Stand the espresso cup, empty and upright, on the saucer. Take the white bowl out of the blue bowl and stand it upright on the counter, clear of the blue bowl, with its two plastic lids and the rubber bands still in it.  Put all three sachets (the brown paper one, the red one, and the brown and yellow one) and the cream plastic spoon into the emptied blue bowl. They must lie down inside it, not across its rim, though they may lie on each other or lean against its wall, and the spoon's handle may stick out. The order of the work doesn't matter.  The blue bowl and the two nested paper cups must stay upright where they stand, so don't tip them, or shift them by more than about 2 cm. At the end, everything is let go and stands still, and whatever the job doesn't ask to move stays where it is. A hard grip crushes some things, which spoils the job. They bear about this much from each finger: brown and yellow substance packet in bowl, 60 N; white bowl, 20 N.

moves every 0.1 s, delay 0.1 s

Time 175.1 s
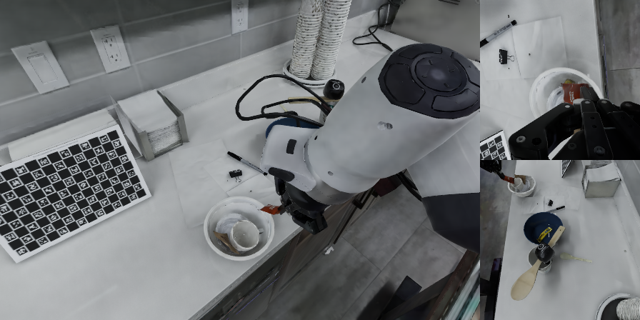C547 R523608319487595529545532416003e640496297

R518504544502508503497
R517503544503508503497
R516502544503508504497
R515502543503508504497
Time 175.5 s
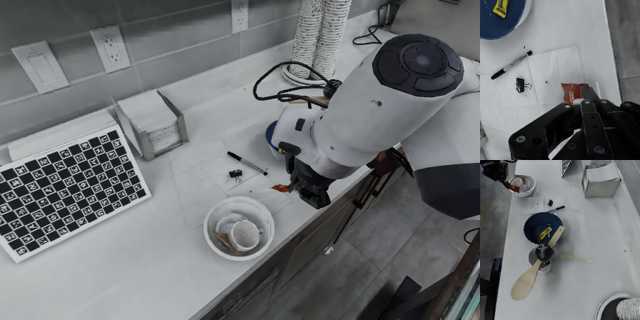C547 R530609332490594534537535414003e642496298

R515502543502508504497
R515503543502508504497
R515503544502508504497
R515503544503508504497
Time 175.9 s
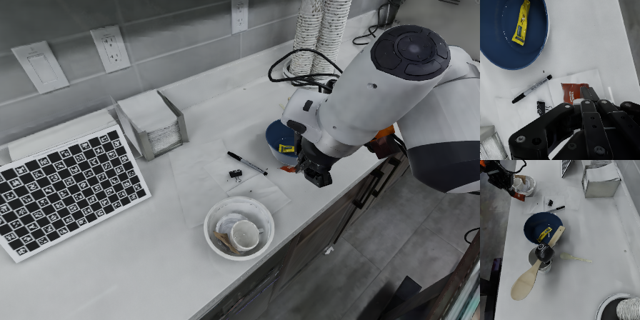C547 R536610346492592538528538412003e644496300

R514503544503508504497
R514503543503508504497
R514503543503508504497
R514503544503508504497
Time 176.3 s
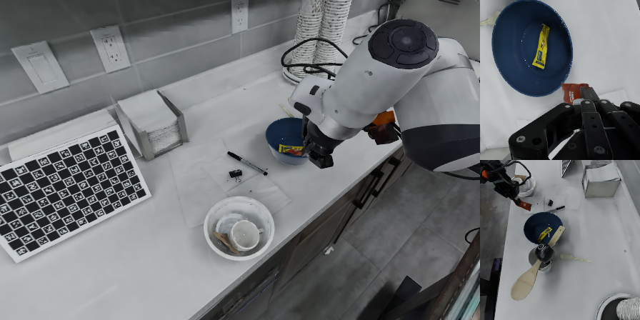C547 R542611360495591542520542411003e645496301

R513505544503508504497
R512508545503508504497
R510510541502508504497
R505522535501505503497
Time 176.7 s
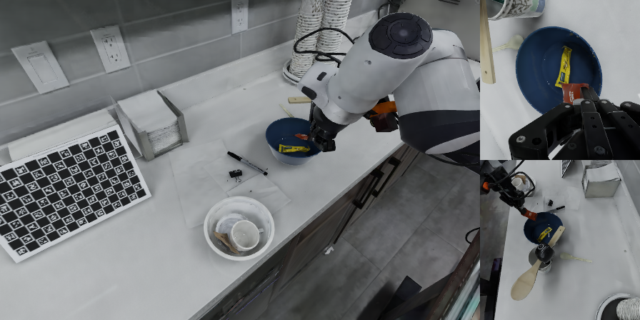C547 R548611373497589546511546412003e645496303

R500531528500503502497
R496531520
R493533514
R491530512
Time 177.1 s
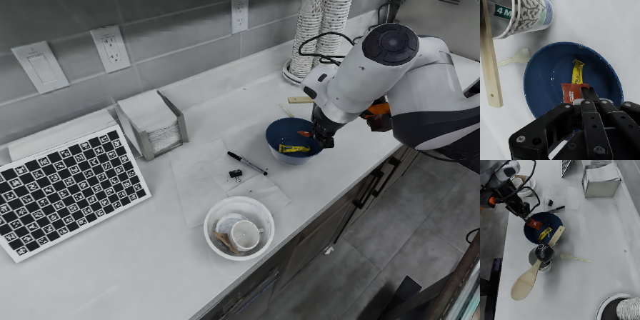C547 R552617380499588547507547412003e642497307

R489526511
R489523511
R489519511
R489515510
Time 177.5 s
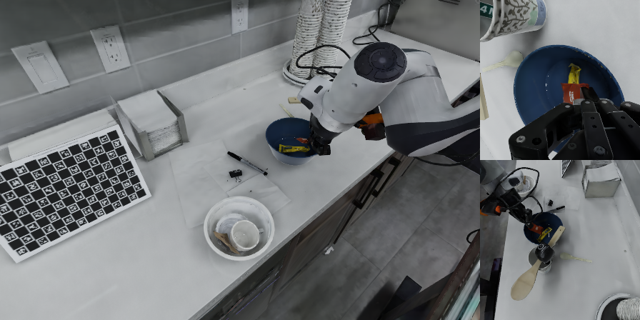C547 R552624381499589546507546412003e638498309

R489513510
R489512509
R489513510
R490513510
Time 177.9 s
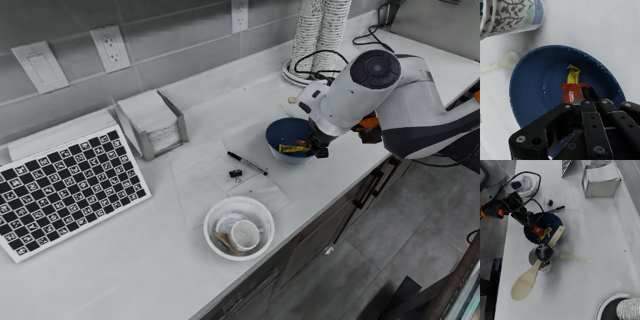C547 R552627382499589546507546412003e636499310

R490511509
R490509508
R490506508
R490505507
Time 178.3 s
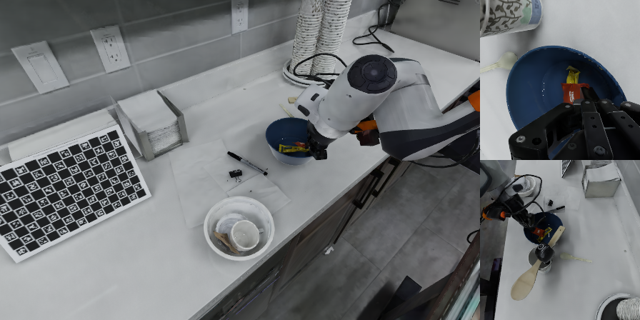C547 R552629383499589546507546412003e634500311

R490504507
R491504507
R492504506
R495504505
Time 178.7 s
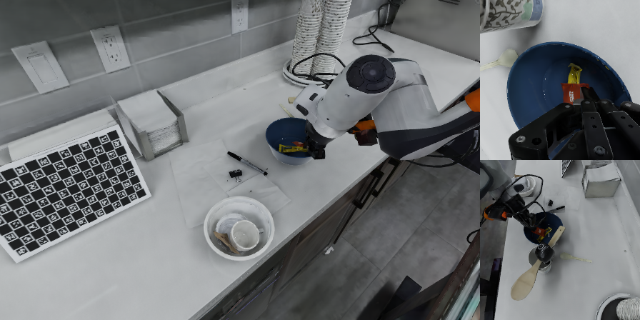C547 R550629384498589546506546412003e633500312

R497502502
hold
hold
R500498499
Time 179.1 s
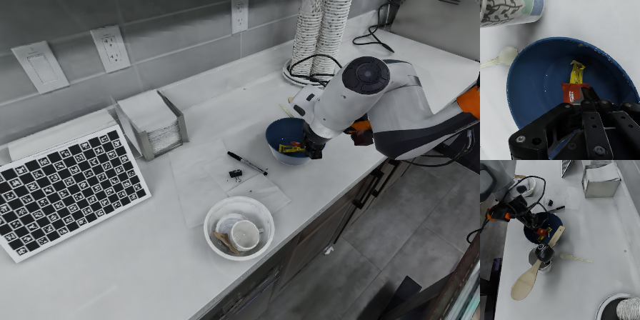C547 R549631385497589546506546412003e632501313

R501498499
R501499499
R501499499
R501499499
R501499499
R501499499
R501499499
R501499499
R501499499
R501499499
R501499499
R501499499
R501499499
R501499499
R502500498
R502500498
R502500498
R502500499
R501500499
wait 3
R500492498501500500517
